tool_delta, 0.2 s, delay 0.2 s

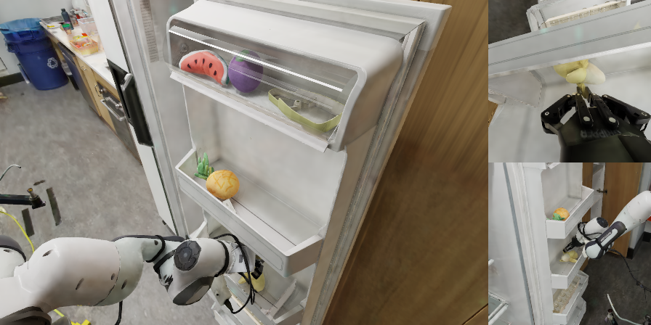R 20 842 486, 50 77 39, -55 -7 83, 16. Camera 915, -2 65 76, 100 3 0

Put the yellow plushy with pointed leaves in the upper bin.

R492499463497488501484
